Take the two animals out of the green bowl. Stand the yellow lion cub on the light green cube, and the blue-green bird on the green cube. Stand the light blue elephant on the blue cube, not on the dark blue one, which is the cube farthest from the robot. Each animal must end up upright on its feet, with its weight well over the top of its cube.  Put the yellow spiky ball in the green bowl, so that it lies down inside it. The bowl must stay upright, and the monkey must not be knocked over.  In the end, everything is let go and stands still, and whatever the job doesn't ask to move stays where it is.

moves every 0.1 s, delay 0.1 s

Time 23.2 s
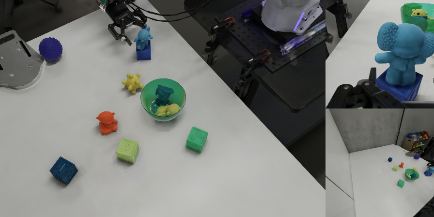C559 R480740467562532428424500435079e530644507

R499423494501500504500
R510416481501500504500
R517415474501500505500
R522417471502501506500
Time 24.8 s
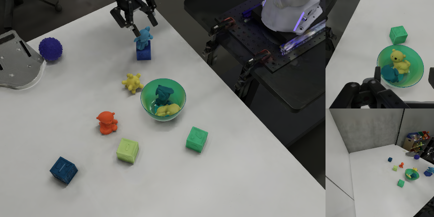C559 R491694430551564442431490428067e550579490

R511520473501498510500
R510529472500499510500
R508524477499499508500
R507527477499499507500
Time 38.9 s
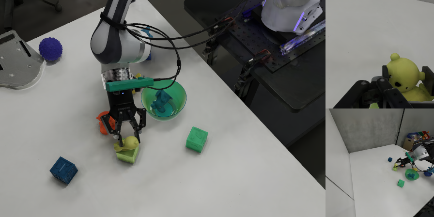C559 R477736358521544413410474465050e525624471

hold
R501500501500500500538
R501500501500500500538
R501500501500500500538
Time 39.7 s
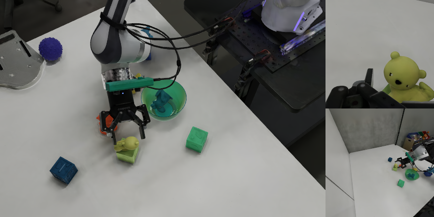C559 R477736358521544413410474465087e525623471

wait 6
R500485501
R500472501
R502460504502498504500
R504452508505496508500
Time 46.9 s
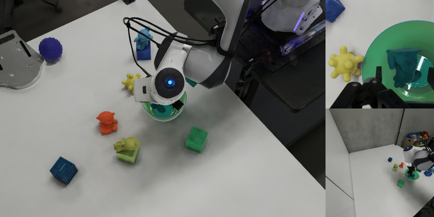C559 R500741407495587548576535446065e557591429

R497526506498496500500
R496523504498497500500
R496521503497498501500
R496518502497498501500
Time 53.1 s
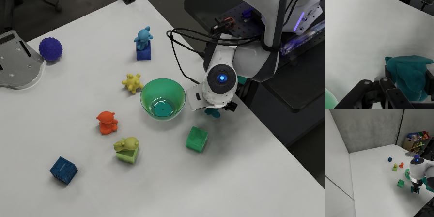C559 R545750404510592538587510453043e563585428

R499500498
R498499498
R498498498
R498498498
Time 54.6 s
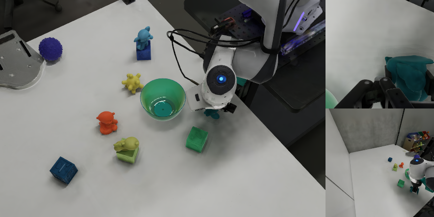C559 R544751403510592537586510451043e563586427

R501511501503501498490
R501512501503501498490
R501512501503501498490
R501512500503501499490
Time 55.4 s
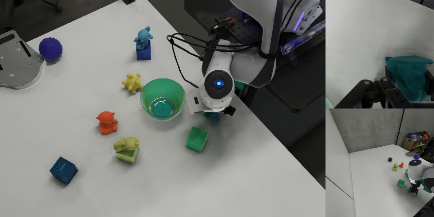C559 R545754403511592538586510450047e562589425

R500505501502500499533
R500505501502500499523
R500505501502500499514
R500504501
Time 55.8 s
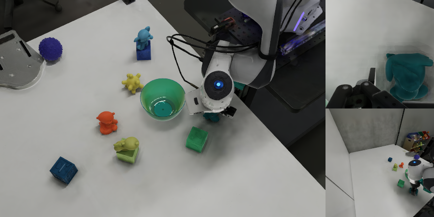C559 R545755403512592538586510450082e562590425

hold
hold
hold
R501498500
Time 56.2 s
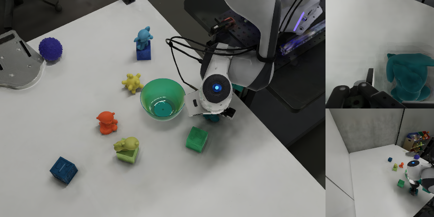C559 R544756403512591539586510450084e561591424

R501498500
R501498500
R501498500
R501498500
R501498500
R501498500
R501498500
R501498500
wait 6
R501487501
R501474501
R499461497503501499500
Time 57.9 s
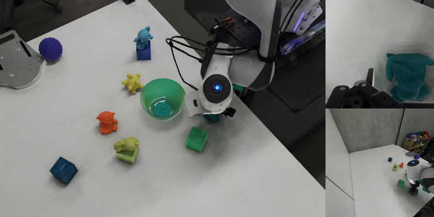C559 R545754403512591540586510450084e562590425

R497452494505501498500
R494463487511502496492
R491478481515503495492
R490495481513503496494
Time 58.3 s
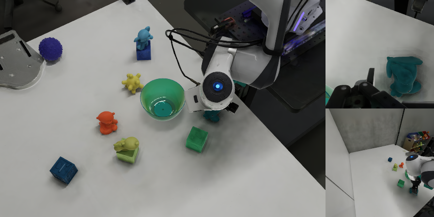C559 R545741402515587547585513448079e565584428

R490507479513503496500
R491515481513503496500
R491517481513503497500
R490518482511503498500
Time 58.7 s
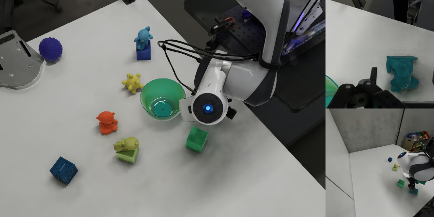C559 R543737398520579557584516448076e565588424

R490517485509502499500
R490519489509502499500
R491520492510503500500
R491522494511503500500
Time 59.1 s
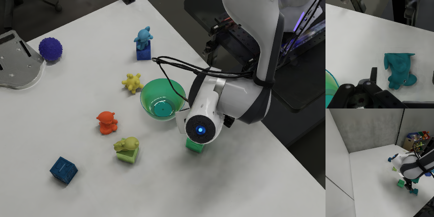C559 R543738395524573564584517449076e563596419

R491523494510503501500
R491521495507503502500
R492518496505502502500
R492515498503502503500
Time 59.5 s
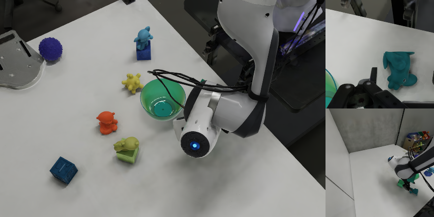C559 R543741394527567569584519449076e561603416

R492512498502502503500
R492511499502502503500
R493511500502502503500
R494510500502501503500
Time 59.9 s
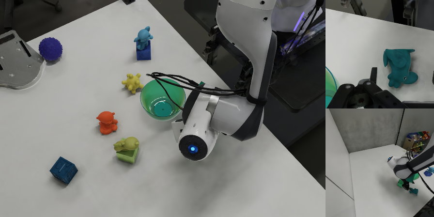C559 R542742393527567569583520449076e561605415

R497509500
R498505500
hold
R499498500
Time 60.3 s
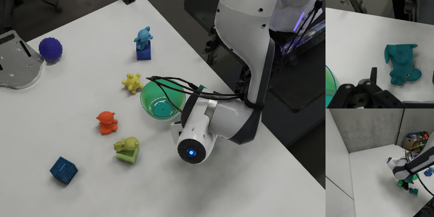C559 R541745393526566570582522448076e561607413

R499497500
R499497501
R500498501
R500498502
R500498502
R500498502
R500498502
R500498502
R501503508498500496500
R503509514496499493500
R505515520495499492500
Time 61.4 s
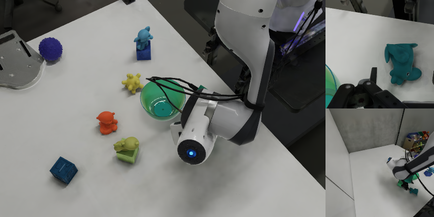C559 R541745394526566571583522448076e561608413

R506520521494499492500
R506519516494500493500
R507518513495500495500
R507516508495500496500
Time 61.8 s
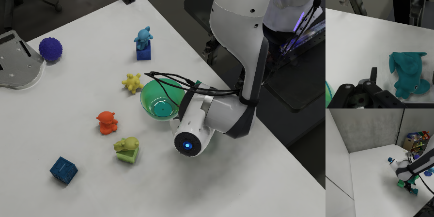C559 R542749400530565570584518448076e559608415

R507516506495499497500
R506515504496499497500
R505513503496499498500
R503513502496499498500
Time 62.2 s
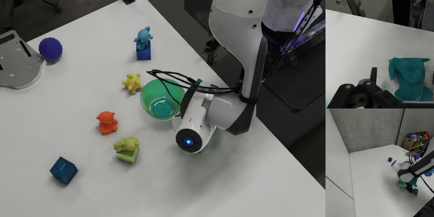C559 R544751403530565570584517448076e558608415

R503514503496499498500
R502515504496499498500
R501514503496499498500
R500513502496500498500
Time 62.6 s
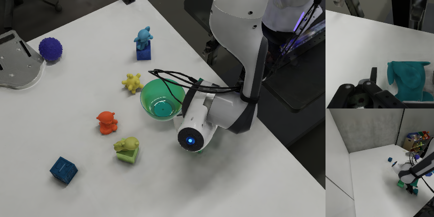C559 R545752405531565570584516448076e558608415

R499512500496499499500
R498511499496499499500
R498510498496499499500
R498509498496499499500
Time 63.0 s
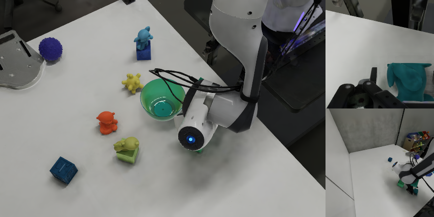C559 R546753405531565569584516448076e558608416

R498508499497499498500
R499506500
R499504500
R500502499
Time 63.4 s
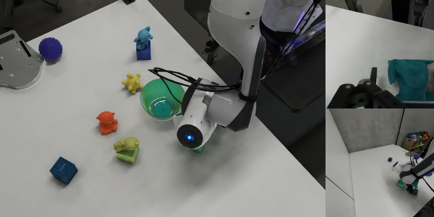C559 R545755405531567568584513448076e557608416

R501501498
R501500497
R500499498
R499499498
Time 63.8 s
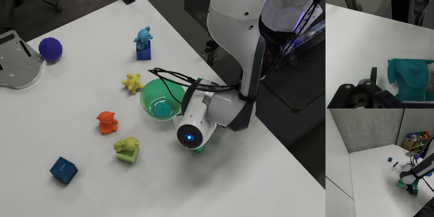C559 R545755405531567567585513448076e557608416

R499499499
hold
hold
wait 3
R500500501501501500460
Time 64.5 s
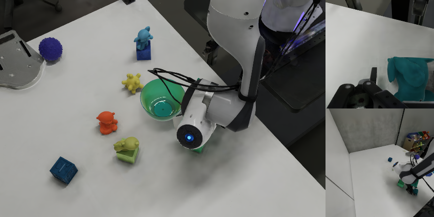C559 R545755405531567567585513448076e557608416

R500500501501501500460
R500500501501501500460
R501499501501500500460
R501499500501500500460
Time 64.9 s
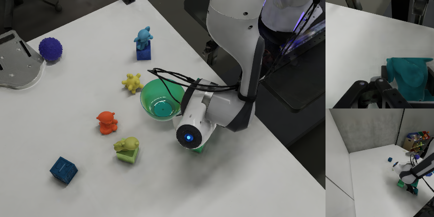C559 R545755405531567567585513448049e557609416

R501499500501500500460
R501499500501500501460
R501500500500500501460
R501500500500500501460
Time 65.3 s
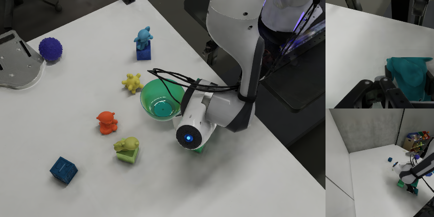C559 R545755405531567567585512448043e556609416

hold
hold
hold
hold
R500487500
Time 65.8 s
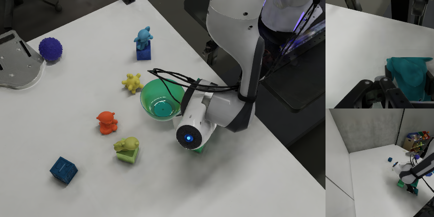C559 R545755405531567567584513448043e557609416

R500475500
R499460499501501505490
R498447498502502509490
R497453496502504516490
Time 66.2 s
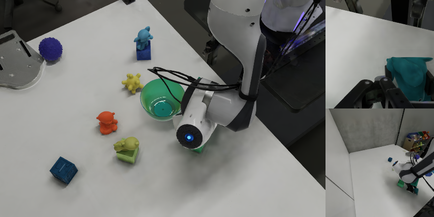C559 R545751404531567568584515447043e558606417

R496463495503506521490
R495476496503507525490
R494485496503507526490
R493491495502507527490
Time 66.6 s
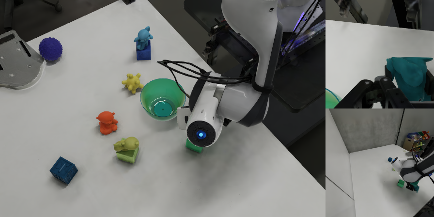C559 R543742400521569569575533443043e564598417

R491493493500508527490
R490493492499508528490
R489492492499508528490
R489491492498508528490
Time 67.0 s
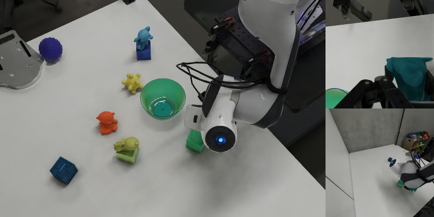C559 R542741398508571570558554439043e571596414

R490491491497508527490
R490491491496508527490
R490491491496508527490
R490491491495507527490
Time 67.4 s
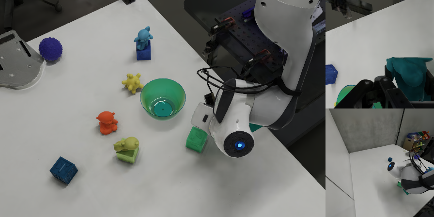C559 R540739394494570571535568435043e577596411

R490491490495507527490
R490491490494507527490
R490492490494507526490
R490493490493507526490
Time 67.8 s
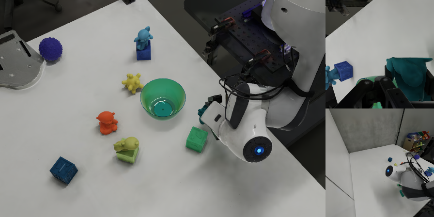C559 R537737391480568570509573432043e584596408

R489494490493507526490
R489496489492507526490
R489497489492506526490
R488498488492506526490
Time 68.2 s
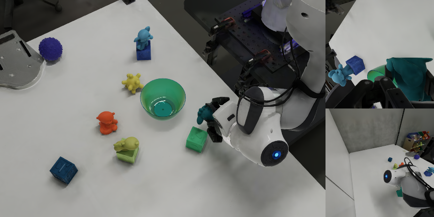C559 R535735388467565569484568429043e591596406

R488498487492505526490
R487498485491505526490
R487498484491505526490
R487498484490504526490
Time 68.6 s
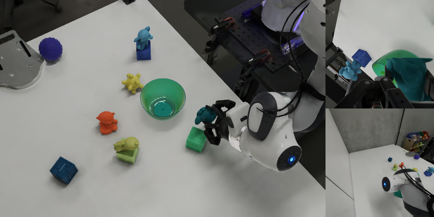C559 R534733385455559567462555426043e597598404

R487497484490504526490
R487496484490504526490
R487495484490504525490
R487494485490503526490
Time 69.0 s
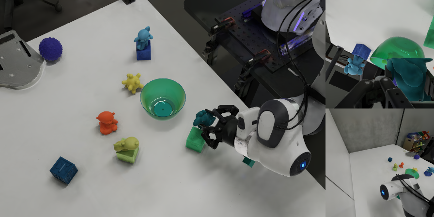C559 R531733381444552564445535424043e604602401

R487493485491503526490
R489498488493502521490
R491503490496501515490
R492506493497501510490
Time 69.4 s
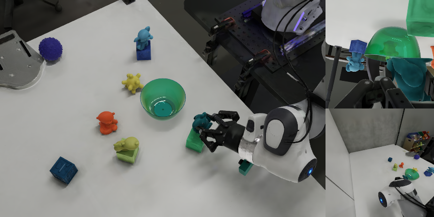C559 R529732378435544562437514424043e610608399

R492506494498501508490
R492505495499500506490
R493505494499500506490
R494504495500500505490
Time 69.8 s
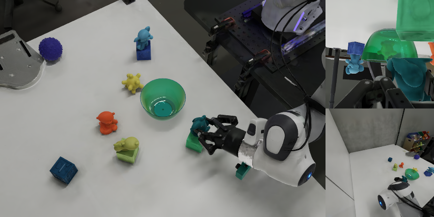C559 R528735377433541561435506424043e611612398

R495501496500500504490
R496499497
R497497497
R497496497
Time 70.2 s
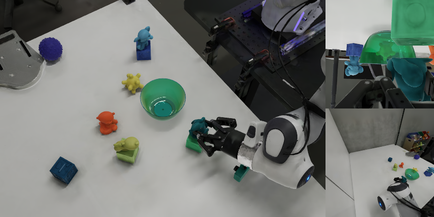C559 R528737376431540561435503424043e612615397

R498496498
R498497499
hold
hold
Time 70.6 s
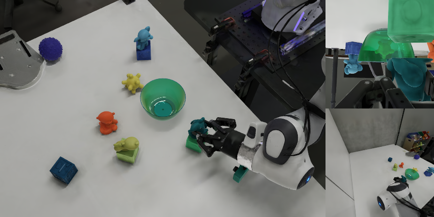C559 R527736375431539561435502424043e612615397

hold
hold
hold
hold
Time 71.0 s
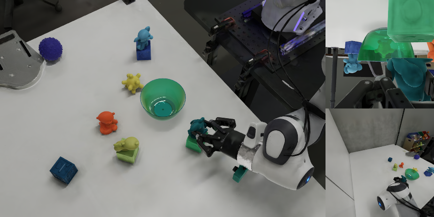C559 R527736375430538561435502424043e612616397

hold
hold
hold
R503505499499502499490
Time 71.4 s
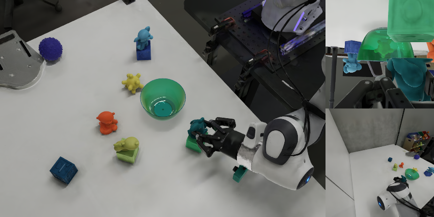C559 R527736375431538561435503424043e612616397

R504509498498503499490
R503511497497503499490
R502513498498502499490
R500513499
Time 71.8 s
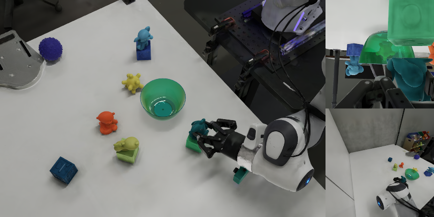C559 R528738375432540562434503425043e612617397

R500512500
R500512500e502511498
R500512499e502511498
R499511498
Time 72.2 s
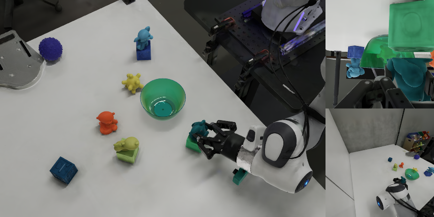C559 R528740375433540563433503426043e613619396

R498511497
R498509498
R498507498
R499505498
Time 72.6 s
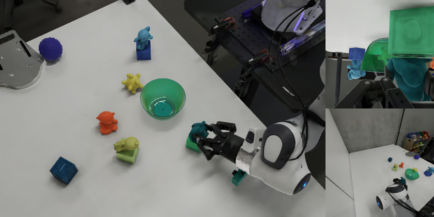C559 R528742375433539563432503426043e613621396

R499504498
R499504498
R499504498
R499503499
